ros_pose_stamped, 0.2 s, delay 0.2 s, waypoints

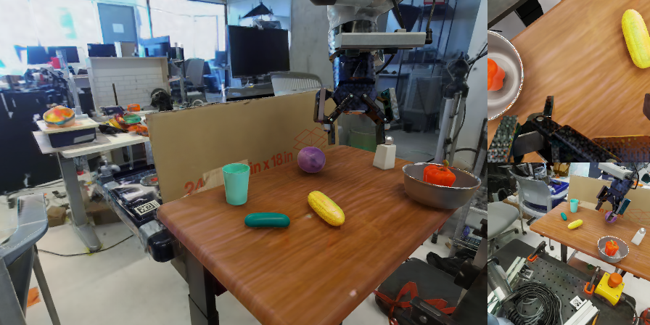R 560 -34 97, -33 24 -91, 56 83 1, 88. Camera 275 431 253, 76 -55 -35, -59 -81 -1
pose: {position: {x: 0.5604, y: -0.0344, z: 0.0967}, orientation: {x: -0.288, y: -0.935, z: -0.066, w: 0.196}}
gripper: {position: 0.0882}

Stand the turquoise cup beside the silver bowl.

pose: {position: {x: 0.5732, y: -0.0039, z: 0.0951}, orientation: {x: -0.259, y: -0.951, z: -0.043, w: 0.164}}
